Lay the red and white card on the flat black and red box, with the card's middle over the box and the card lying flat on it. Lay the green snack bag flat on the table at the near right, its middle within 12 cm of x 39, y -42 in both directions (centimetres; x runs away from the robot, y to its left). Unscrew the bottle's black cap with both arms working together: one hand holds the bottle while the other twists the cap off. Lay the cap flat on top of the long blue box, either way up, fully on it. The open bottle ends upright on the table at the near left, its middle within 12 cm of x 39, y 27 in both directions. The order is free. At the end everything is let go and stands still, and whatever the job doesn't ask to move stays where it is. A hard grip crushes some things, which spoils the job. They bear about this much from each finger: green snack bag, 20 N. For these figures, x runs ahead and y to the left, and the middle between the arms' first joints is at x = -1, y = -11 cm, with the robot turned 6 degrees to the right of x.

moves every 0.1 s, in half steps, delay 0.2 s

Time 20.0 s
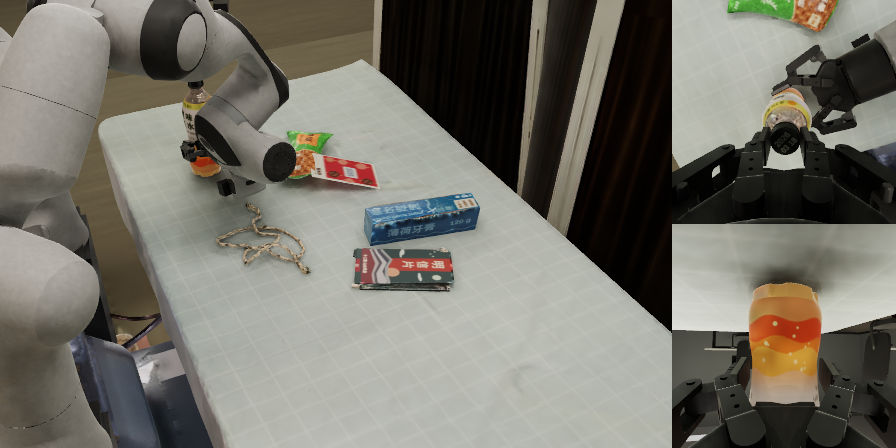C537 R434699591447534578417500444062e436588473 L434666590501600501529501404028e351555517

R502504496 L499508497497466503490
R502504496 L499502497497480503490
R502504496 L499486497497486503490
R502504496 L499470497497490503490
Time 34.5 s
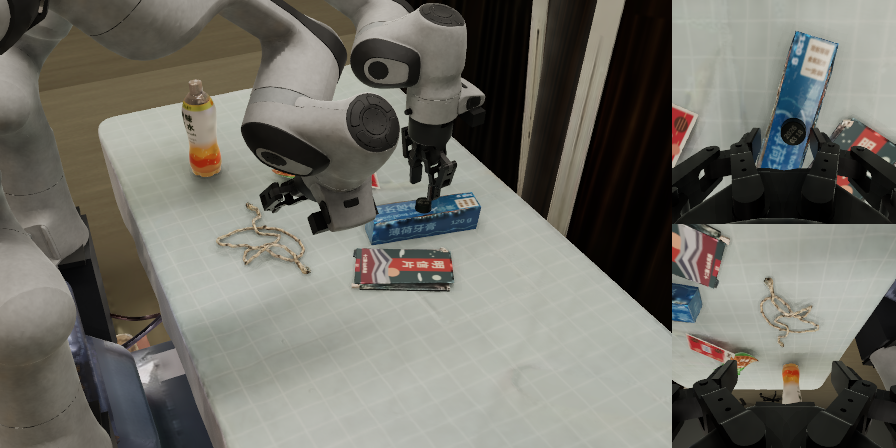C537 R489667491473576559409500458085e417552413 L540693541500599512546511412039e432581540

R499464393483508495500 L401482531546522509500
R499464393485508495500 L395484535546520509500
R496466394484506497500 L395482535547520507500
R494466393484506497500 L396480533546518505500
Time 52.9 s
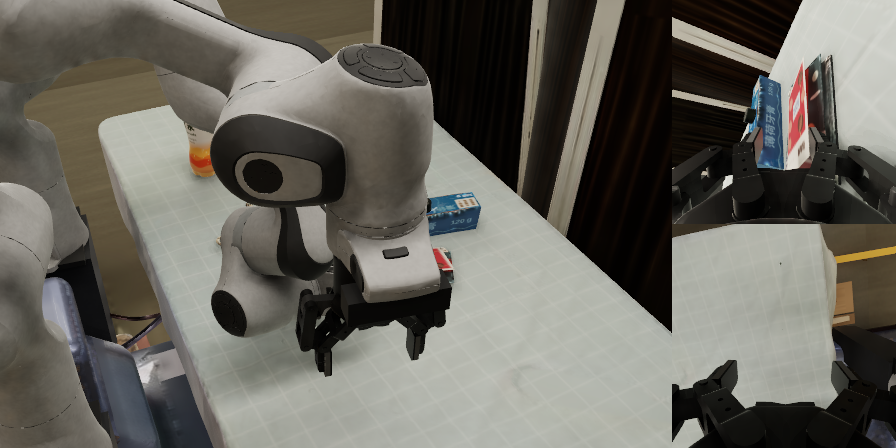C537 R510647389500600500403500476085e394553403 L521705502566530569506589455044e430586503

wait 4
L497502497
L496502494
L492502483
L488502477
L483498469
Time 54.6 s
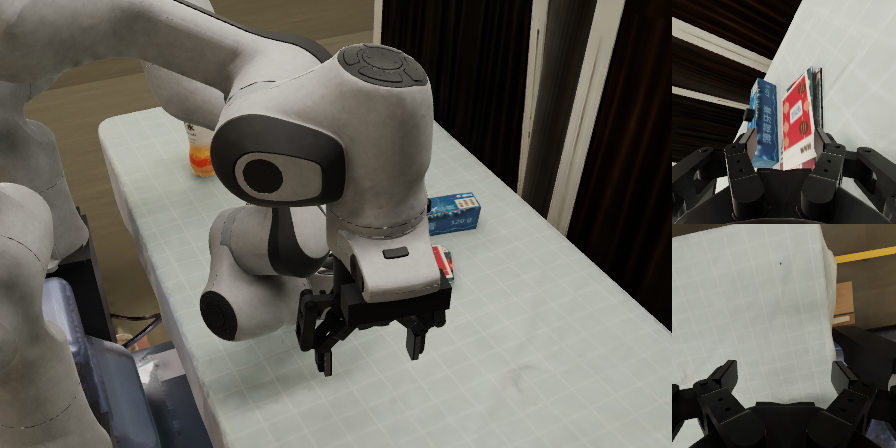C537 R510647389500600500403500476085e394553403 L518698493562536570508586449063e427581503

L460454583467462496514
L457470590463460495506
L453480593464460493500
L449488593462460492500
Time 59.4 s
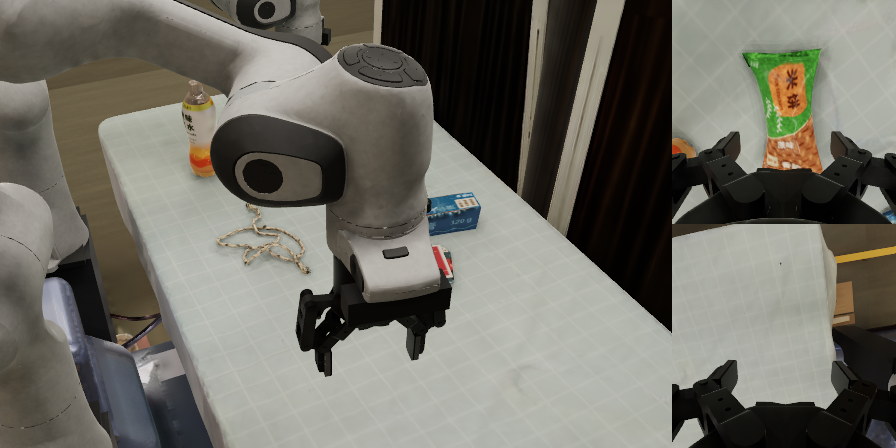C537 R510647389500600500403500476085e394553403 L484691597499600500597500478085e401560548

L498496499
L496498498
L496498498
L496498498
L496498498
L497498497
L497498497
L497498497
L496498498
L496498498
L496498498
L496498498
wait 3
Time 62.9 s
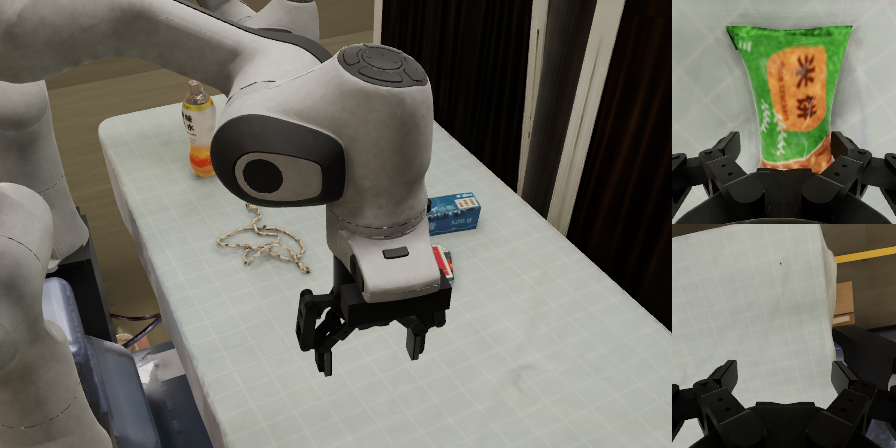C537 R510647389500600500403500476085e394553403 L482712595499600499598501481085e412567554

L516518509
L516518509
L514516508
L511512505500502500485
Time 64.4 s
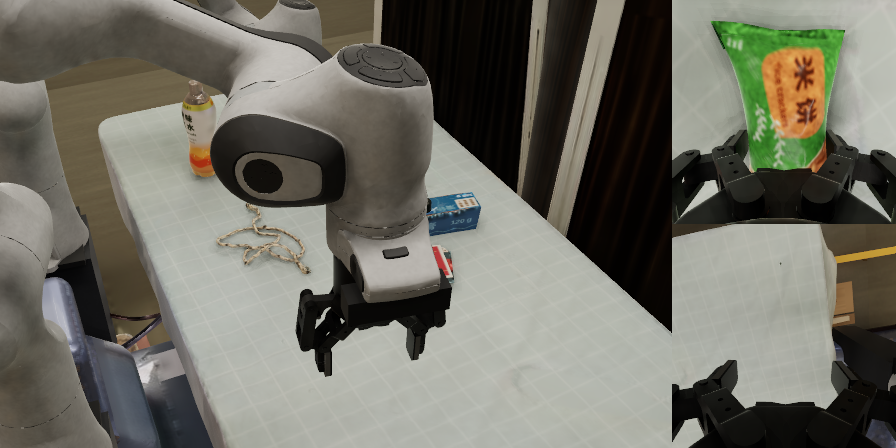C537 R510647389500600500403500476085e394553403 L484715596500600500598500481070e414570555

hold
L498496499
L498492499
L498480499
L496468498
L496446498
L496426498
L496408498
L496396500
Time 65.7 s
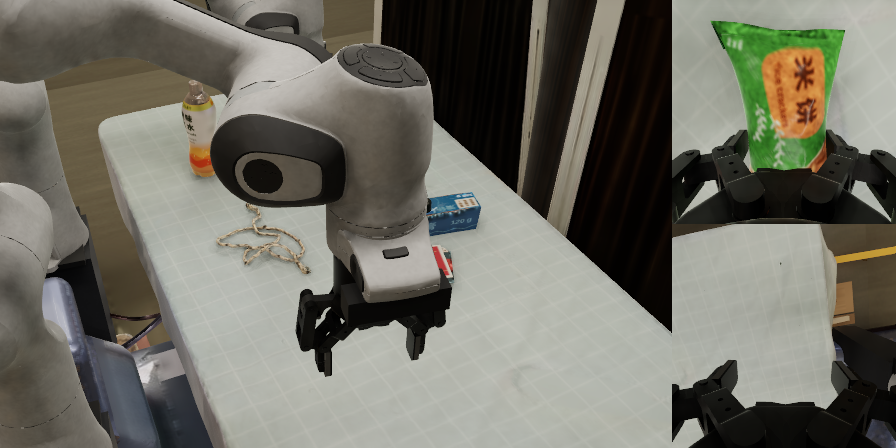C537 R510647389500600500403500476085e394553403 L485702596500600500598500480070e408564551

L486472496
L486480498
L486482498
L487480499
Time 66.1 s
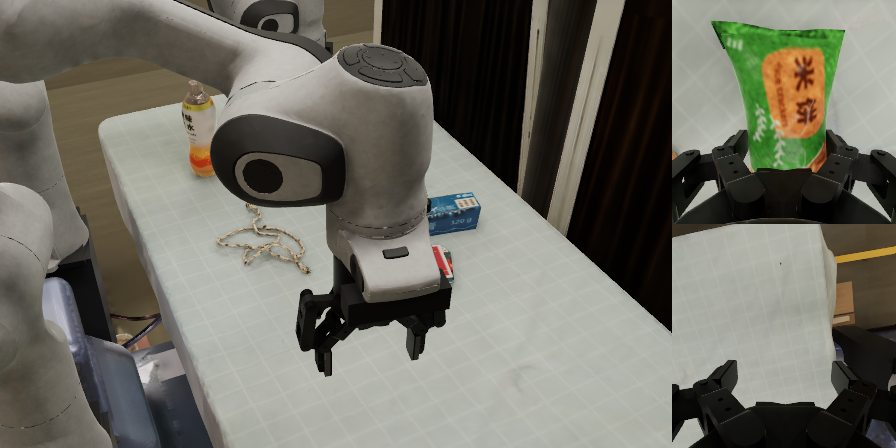C537 R510647389500600500403500476085e394553403 L485698596500600500598500480070e406563550

L490480498
L493484497
L494490498
L496496498
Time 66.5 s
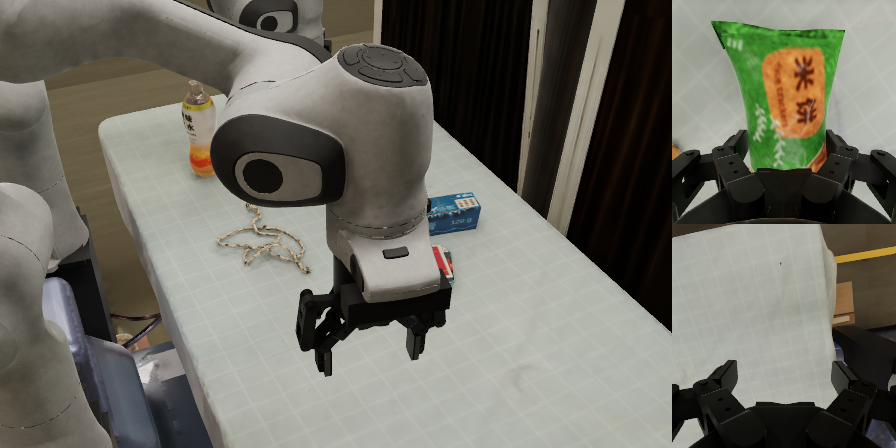C537 R510647389500600500403500476085e394553403 L484697596500600500598500481070e404562549

hold
hold
L502504501
hold
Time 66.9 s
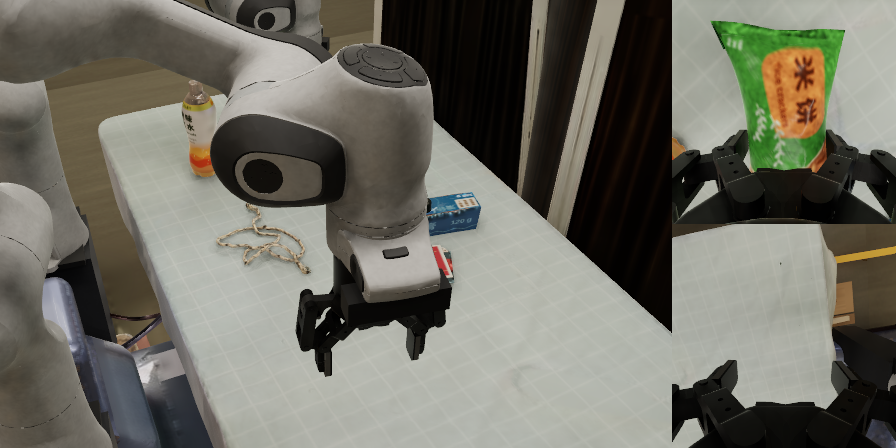C537 R510647389500600500403500476085e394553403 L483696595500600500598500481070e403561549

L502502501
L501502503
L501502503
L501502503
L504502502
L504502502
L504502502
L504502502
L504502502
L504502502
L504502502
L503502497
L504502491
L506502476
L506502461500502500500
L502502435500506500500
L500502415500510500500
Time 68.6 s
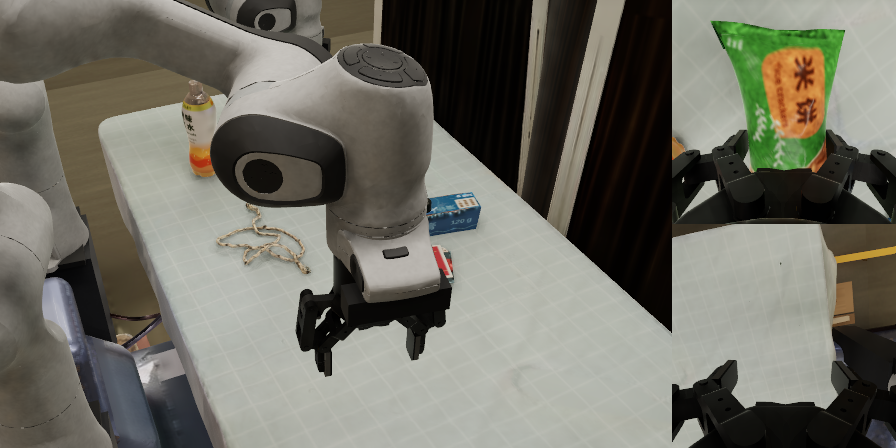C537 R510647389500600500403500476085e394553403 L484696594500600500598500480070e403561548

L495498426501506498500
L493492421502510496500
L488488418502512494500
L486488416504514495500
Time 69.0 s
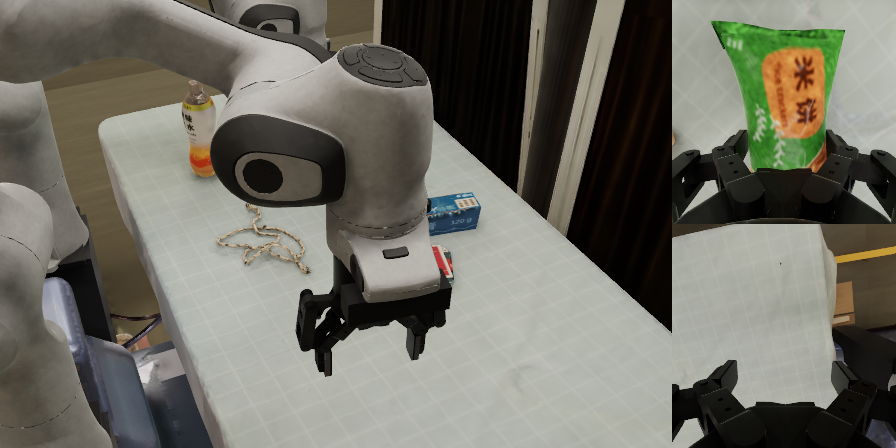C537 R510647389500600500403500476085e394553403 L485698582498600498596502473070e404561545

L485488409504516495500
L484488406504518495500
L485488409504518495500
L483488408504520495500
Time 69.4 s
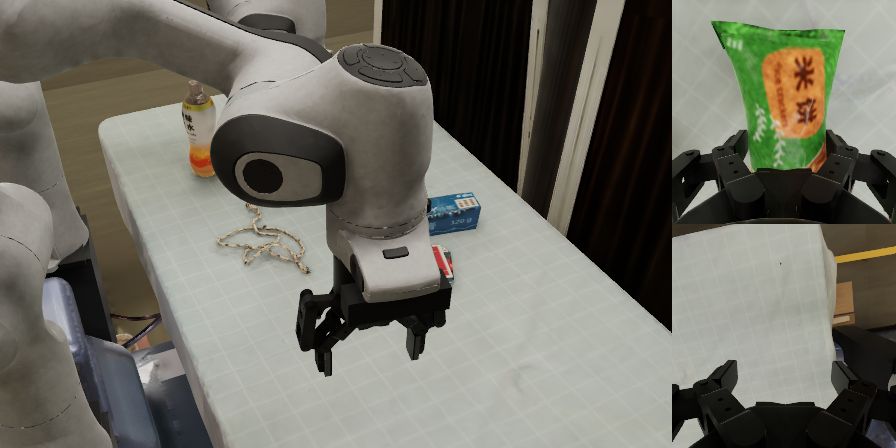C537 R510647389500600500403500476085e394553403 L485697571498600498594501465070e402559542

L483488408504520495500
L484488412504520495500
L484490412504520495500
L484490412504520495500
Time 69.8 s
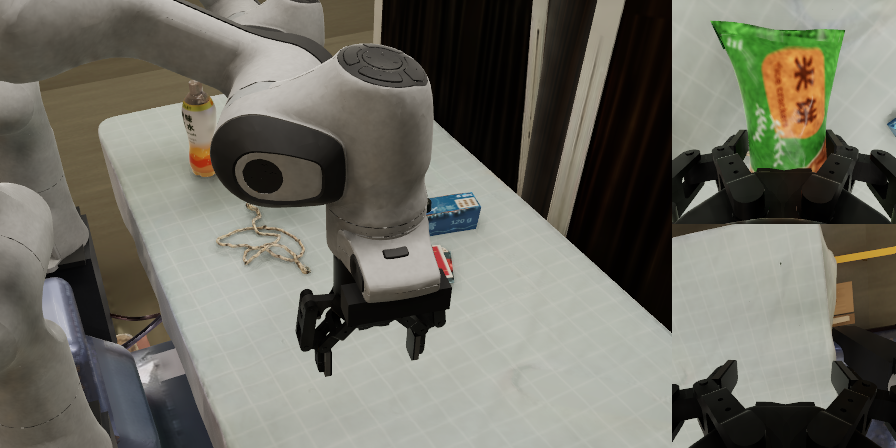C537 R510647389500600500403500476085e394553403 L484697556498600498589501454070e400558538

L485490415504520495500
L485490413505520493500
L488490412505520493500
L486492416505520493500
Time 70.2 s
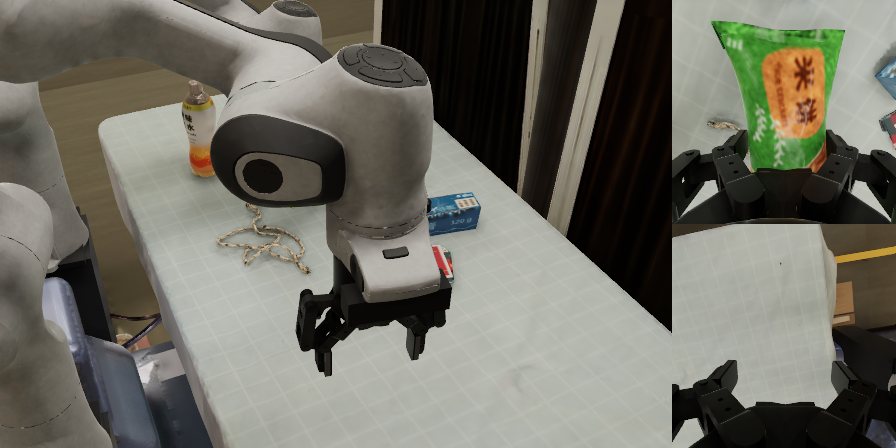C537 R510647389500600500403500476085e394553403 L483697540497600497582501443070e398557534

L491492415504520495500
L496494413504518495500
L500494419504518495500
L509496419504516495500
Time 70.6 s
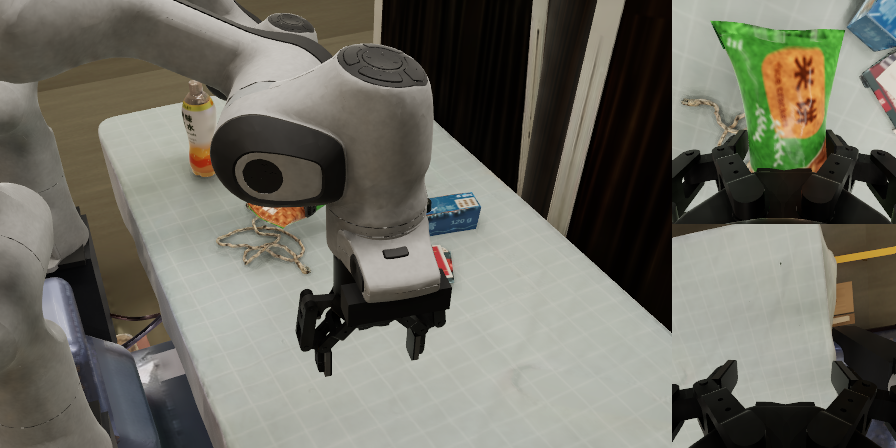C537 R510647389500600500403500476085e394553403 L482697528498600498576500434070e397556531

L521498417504516495500
L528498421504516495500
L536504417502516496500
L539508415502516496500
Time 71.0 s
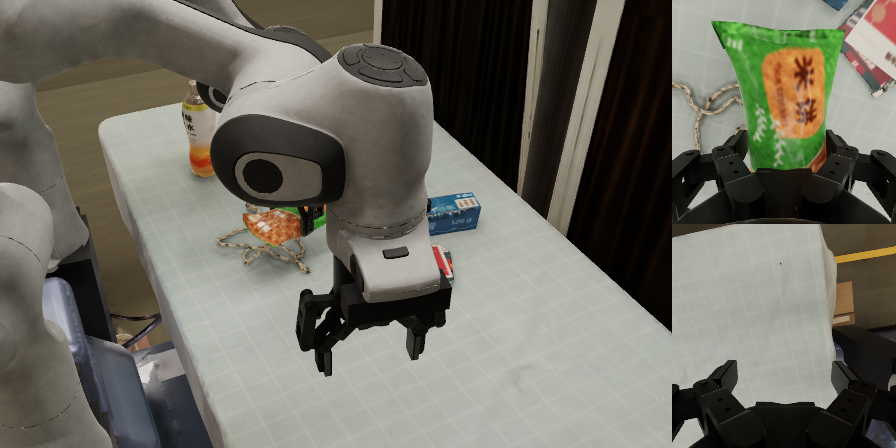C537 R510647389500600500403500476085e394553403 L483696514498600499568500427070e397557528

L540512417503514499500
L543514416503514499500
L545514412502514501500
L543512416502514501500
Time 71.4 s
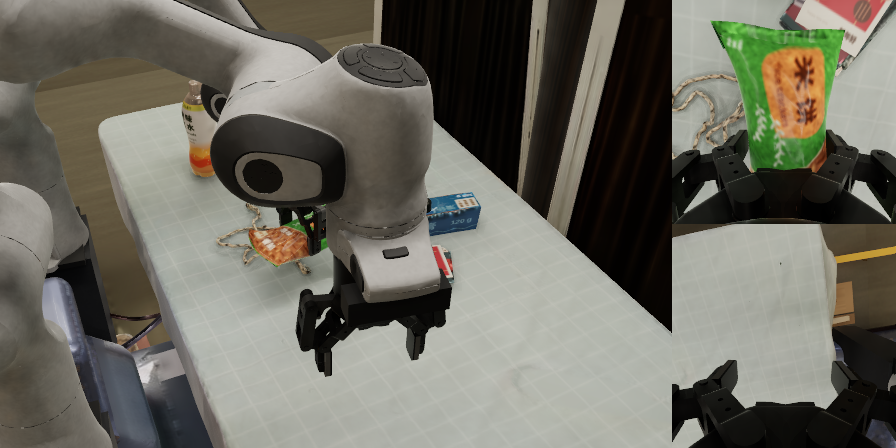C537 R510647389500600500403500476085e394553403 L488696500500600499559499420070e402559526

L542512414503516503500
L542510414503516503500
L541510415504514502500
L544510414502514501500
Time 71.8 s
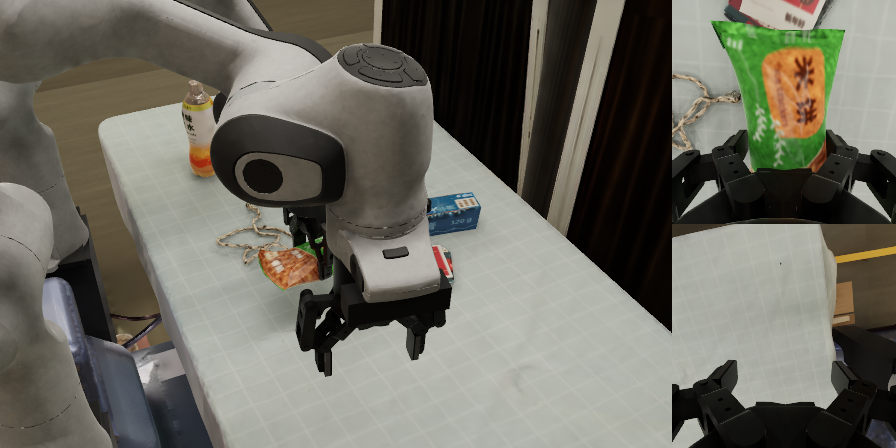C537 R510647389500600500403500476085e394553403 L493697487500600499551499414070e408562523

L545510412502514501500
L543510416504514502500
L544514414504514502500
L543518412504514502500
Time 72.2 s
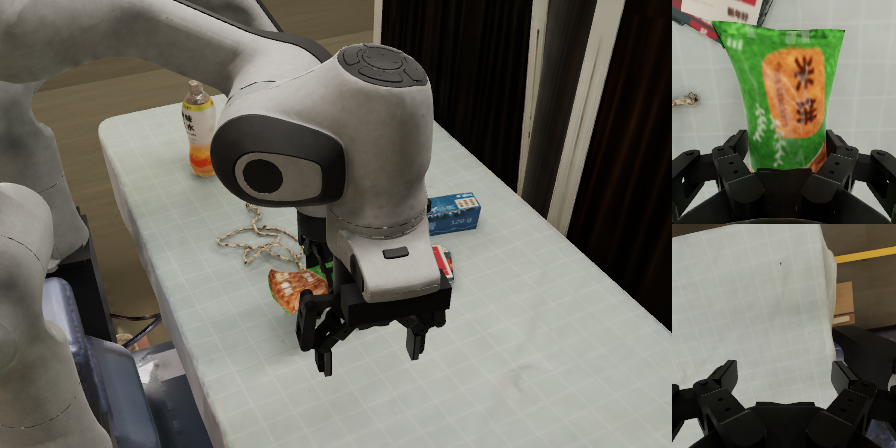C537 R510647389500600500403500476085e394553403 L498698474500600499543499410070e415566519

L540518423502512501500
L536530426502508501500
L535542430502506501500
L530554441
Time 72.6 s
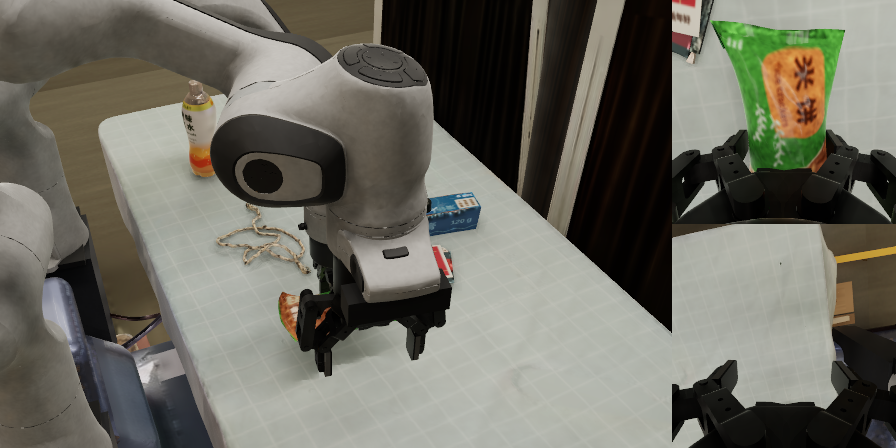C537 R510647389500600500403500476085e394553403 L503701462500600499535499406070e421572515

L525564452
L521562468
L520556478
L521540487
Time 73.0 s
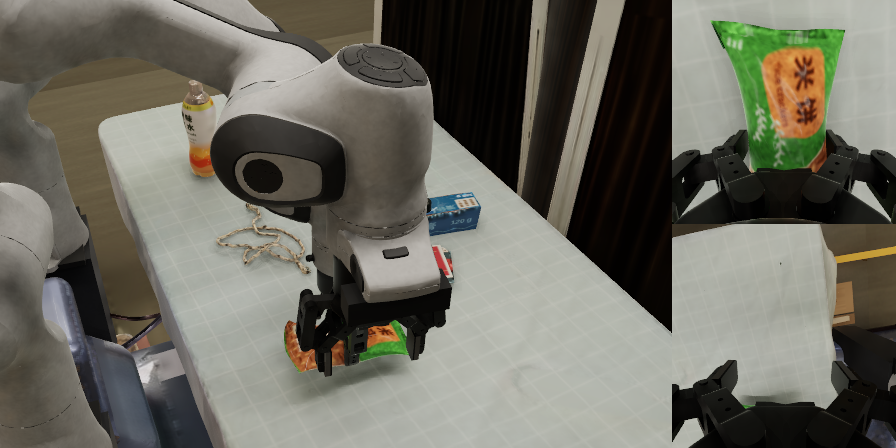C537 R510647389500600500403500476085e394553403 L504709454498600499532499405070e427578511

L521528492
L520512494501498494500
L520504494501498494500
L518502495501496494500
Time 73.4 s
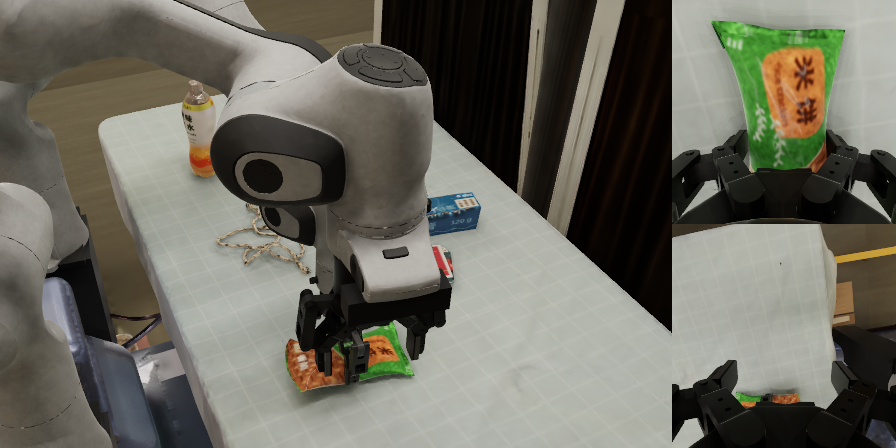C537 R510647389500600500403500476085e394553403 L504714453497600500532501405070e430582509

L516502494501496494500
L513502495500496496515
L513502495500496496515
L511502496500498496512
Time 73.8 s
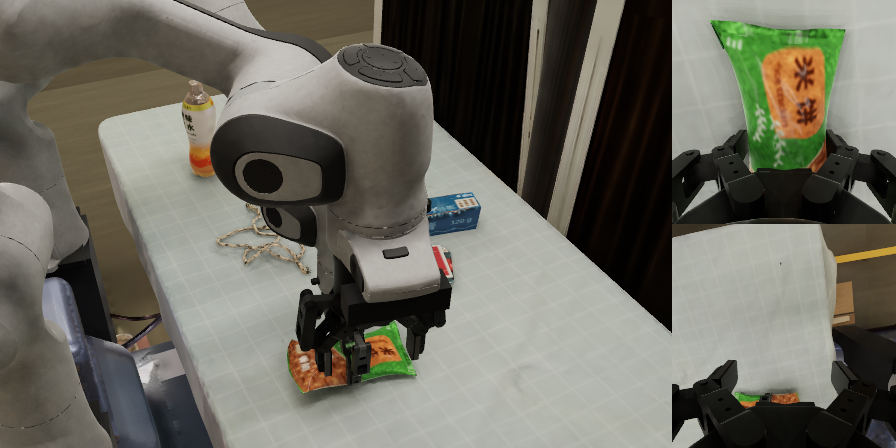C537 R510647389500600500403500476085e394553403 L505714453498600500532501405073e430582509

L508502497
L503502497
hold
hold
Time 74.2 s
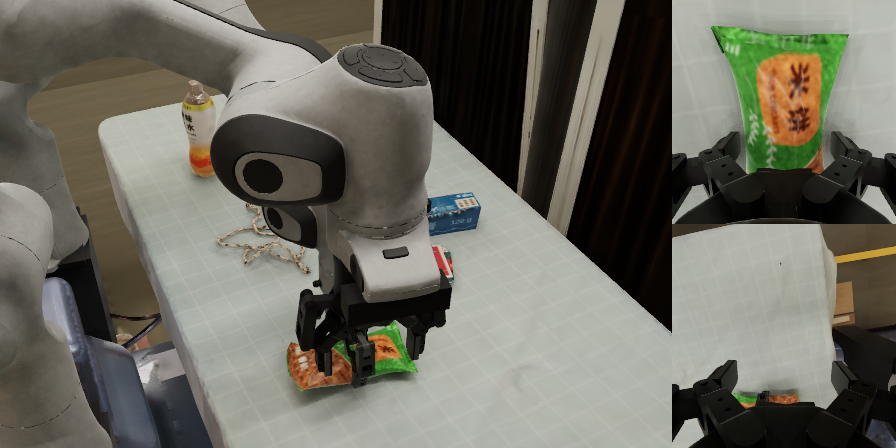C537 R510647389500600500403500476085e394553403 L506715452500600500533500406085e430583509

hold
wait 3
L500490500
L500482500
L499464502
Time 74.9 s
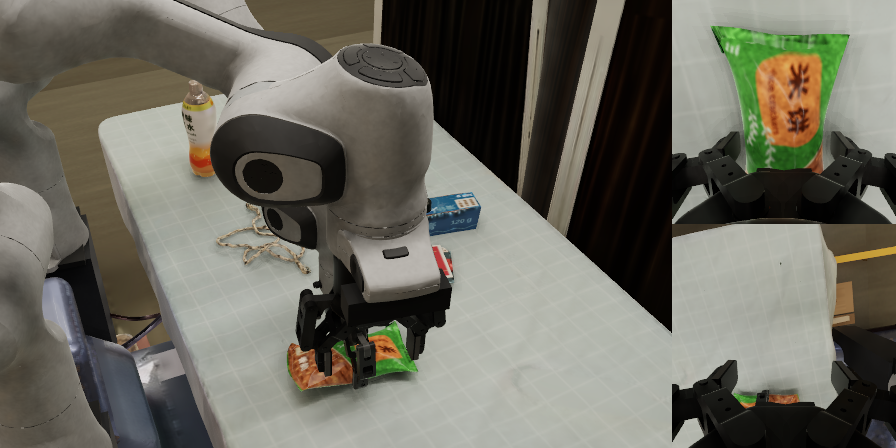C537 R510647389500600500403500476085e394553403 L507715452500600500533500406085e430583509

L497444501
L492424503
L487408505
L481400509
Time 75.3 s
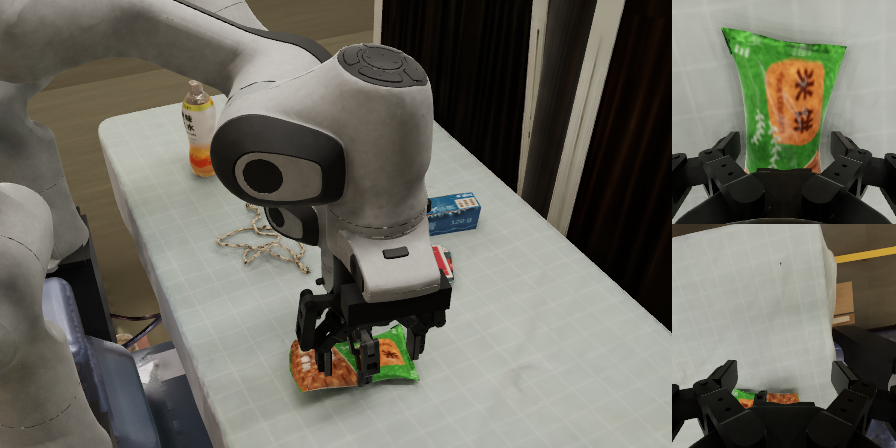C537 R510647389500600500403500476085e394553403 L509711451502600499533499406085e429581509

L478398510501498507500
L477408514500500509500
L475418513500500509500
L475444513500502509500
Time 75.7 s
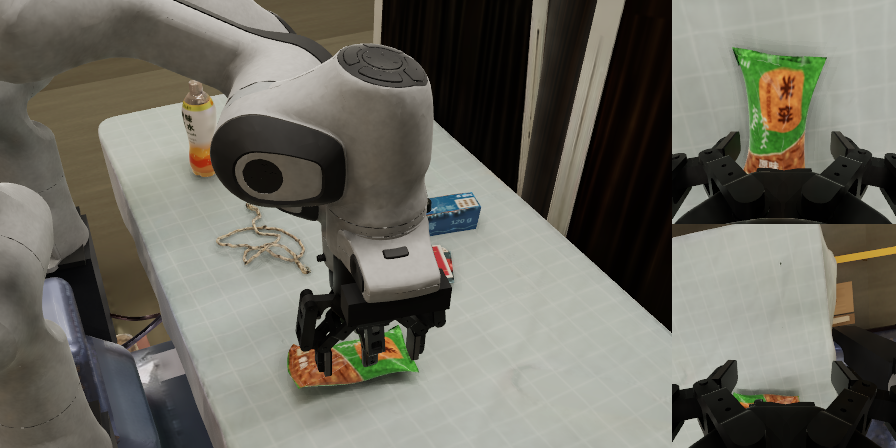C537 R510647389500600500403500476085e394553403 L510698450504600500534499406085e425576510

L475466513498502510500
L474484510498504510500
L473492512498504510500
L473492512498504510500
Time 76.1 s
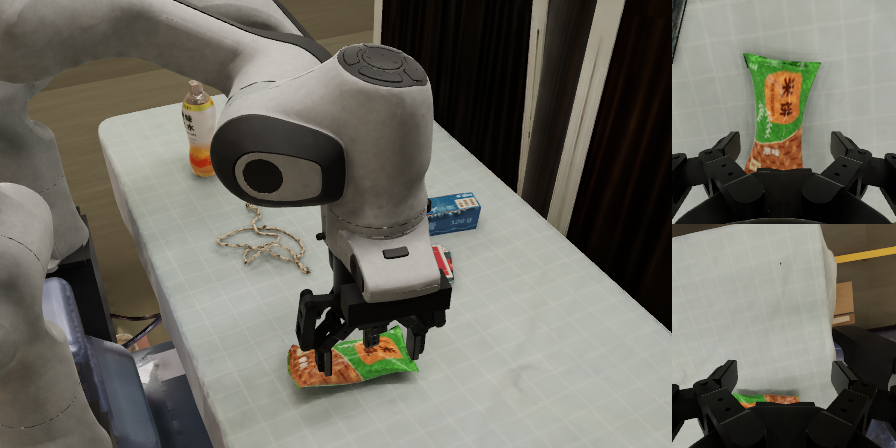C537 R510647389500600500403500476085e394553403 L510692451504600501535499406085e422573511

L474492510498504510500
L478492510499504508500
L483490508
L489492506
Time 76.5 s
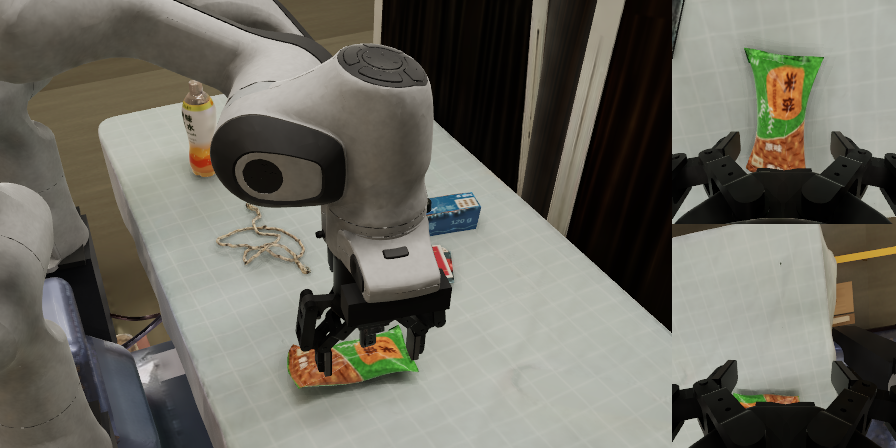C537 R510647389500600500403500476085e394553403 L508692451500600500534499406085e422573512

L494494504
hold
hold
hold
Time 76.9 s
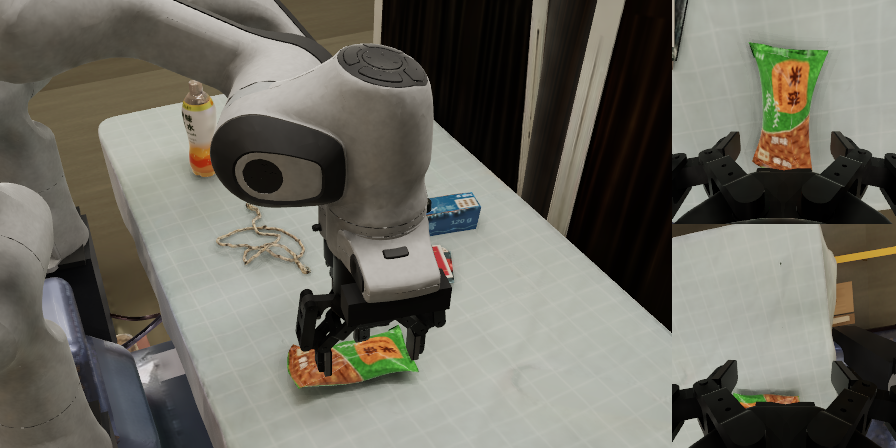C537 R510647389500600500403500476085e394553403 L506691452499600500533500406085e421572512

L503504499
L503502499
L503502497
L503502497
L503502497
L503502497
L503502497
L503502497
L503502497
L503502497
L503502497
L503502497
L503502497
L503502497
L503502497
L503502497
L503502499
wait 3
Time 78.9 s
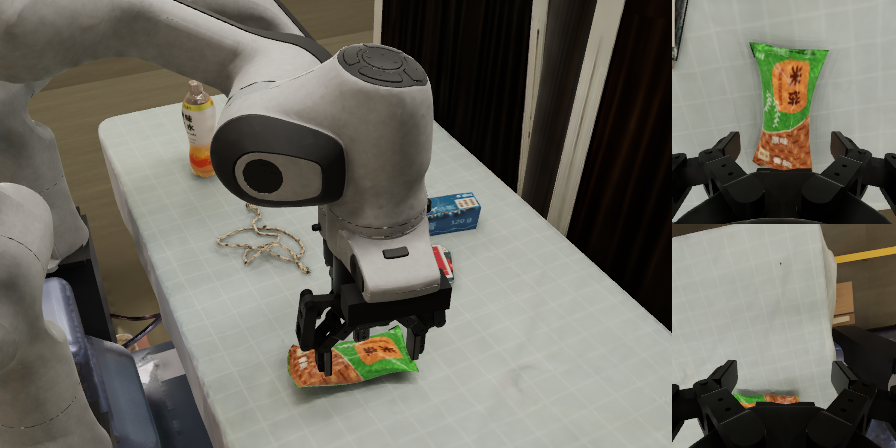C537 R510647389500600500403500476085e394553403 L506691452499600500533500406085e421572512

hold
hold
hold
hold
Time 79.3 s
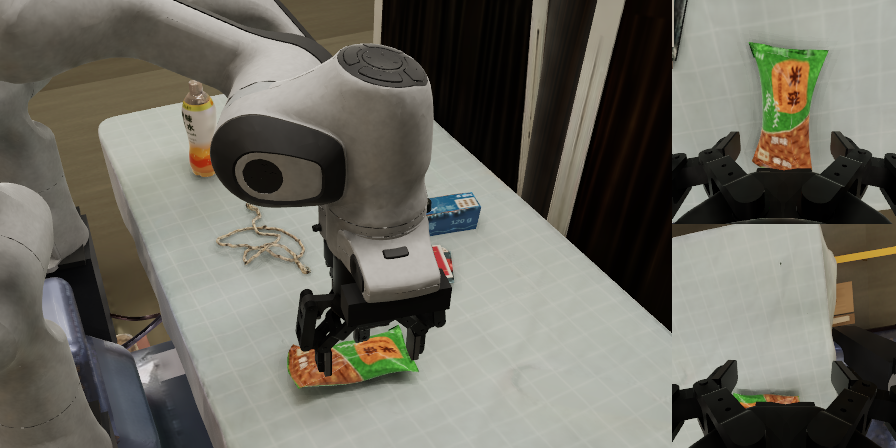C537 R510647389500600500403500476085e394553403 L507691452499600500533500406085e421572512

done
